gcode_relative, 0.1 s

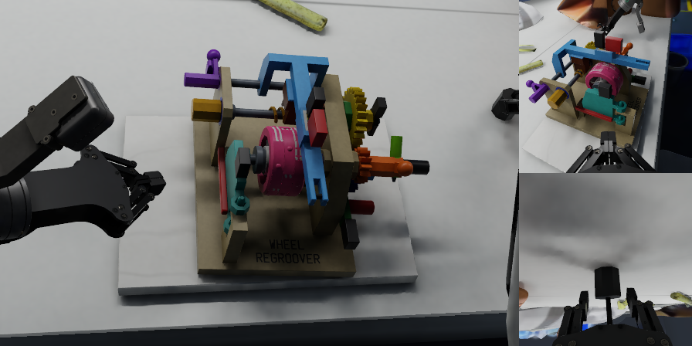R 609 -399 42, 61 20 -77, -31 95 0, 47. L 385 143 168, 36 -87 -34, -92 -38 0, 0. Camera 2 203 750, 55 -23 -81, -12 -97 19

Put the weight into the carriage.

T1 G91 G1 X3.5 Y0.8 Z-4.1 A0.0 B-0.2 C-0.4 S43.8
